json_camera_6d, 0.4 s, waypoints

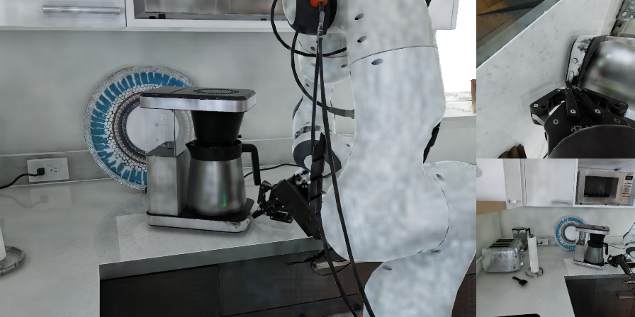R 50 145 1194, -68 47 57, -62 -78 -10, 0. Camera 464, 0 -97 -25
{"arm": {"position": [0.050, 0.145, 1.194], "rotation": [-0.393, 0.423, -0.817, -0.622, -0.776, -0.103], "gripper": 0.000}}

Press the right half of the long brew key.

{"arm": {"position": [0.050, 0.145, 1.197], "rotation": [-0.392, 0.425, -0.815, -0.629, -0.771, -0.100], "gripper": 0.000}}
